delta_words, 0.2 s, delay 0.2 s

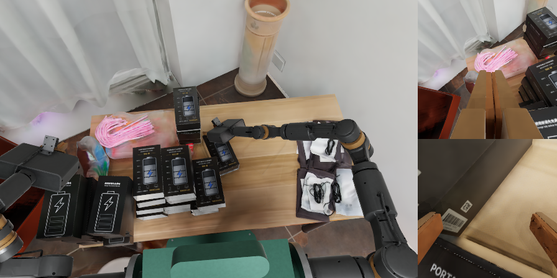R -1 1099 582, -63 67 40, 70 27 66, 60. L -389 667 305, 3 64 77, 96 20 -20, 0. Camera 1162, -1 90 44, 100 1 0

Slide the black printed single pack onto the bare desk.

R right 6 down 1 near 20 ccw 4 close 1 L right 10 down 3 away 8 tipnear 1 cw 1 tipleft 1
